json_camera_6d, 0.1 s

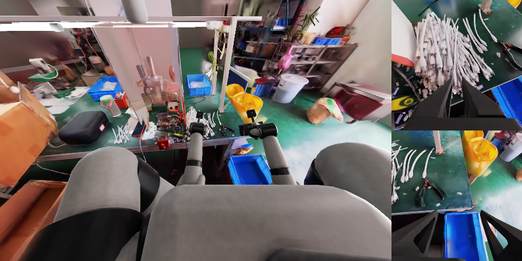R 336 -14 706, 12 -7 99, 98 -16 -12, 89. L 25 -9 761, 15 0 99, 97 17 -14, 19. Base. Camera 607, 0 -70 -72
{"right": {"position": [0.336, -0.014, 0.706], "rotation": [-0.167, -0.985, -0.046, 0.979, -0.161, -0.125], "gripper": 0.089}, "left": {"position": [0.025, -0.009, 0.761], "rotation": [0.167, -0.986, -0.026, 0.975, 0.169, -0.144], "gripper": 0.019}, "base": [0.000, 0.000, 0.000]}

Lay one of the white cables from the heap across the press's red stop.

{"right": {"position": [0.336, -0.014, 0.706], "rotation": [-0.167, -0.985, -0.044, 0.979, -0.160, -0.123], "gripper": 0.089}, "left": {"position": [0.023, -0.006, 0.766], "rotation": [0.168, -0.985, -0.028, 0.975, 0.170, -0.141], "gripper": 0.020}, "base": [0.000, 0.000, -0.001]}
